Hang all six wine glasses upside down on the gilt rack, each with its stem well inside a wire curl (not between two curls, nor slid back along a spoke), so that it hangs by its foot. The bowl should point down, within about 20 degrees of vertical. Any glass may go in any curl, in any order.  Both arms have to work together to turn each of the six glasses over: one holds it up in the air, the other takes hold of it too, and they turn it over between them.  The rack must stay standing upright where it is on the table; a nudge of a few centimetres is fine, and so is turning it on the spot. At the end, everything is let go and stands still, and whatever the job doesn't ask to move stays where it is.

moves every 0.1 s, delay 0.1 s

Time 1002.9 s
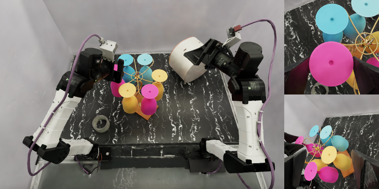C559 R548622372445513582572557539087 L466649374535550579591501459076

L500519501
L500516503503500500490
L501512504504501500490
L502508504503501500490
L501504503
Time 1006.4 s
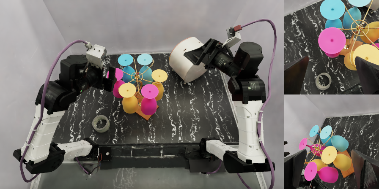C559 R548622372445513582572557540087 L459638359535547581591505458088

L499499498
hold
hold
hold
hold
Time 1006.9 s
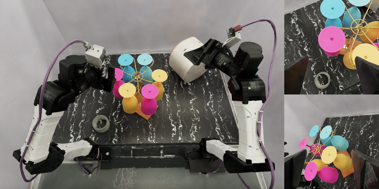C559 R548622372445513582572557540087 L459638358535547581591503459088

hold
hold
hold
hold
hold
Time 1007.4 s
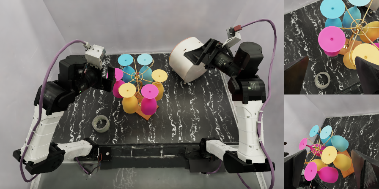C559 R548622372445513582572557540087 L458638358535547581591503459088

hold
hold
hold
hold
hold
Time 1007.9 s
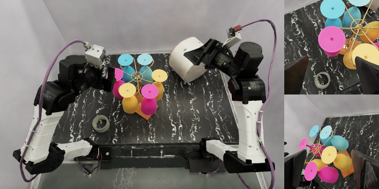C559 R548622372445513582572557540087 L458638358535547581591503459088

done
